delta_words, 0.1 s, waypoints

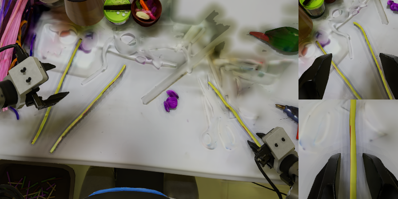R 305 778 -5, -40 76 51, 79 1 61, 27. L -168 653 120, 66 67 35, 48 -2 -88, 61. Camera 795, 4 99 12, 100 -4 0

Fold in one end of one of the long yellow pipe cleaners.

R left 2 down 7 near 1 ccw 1 open 1 L down 1 tipaway 0 close 1
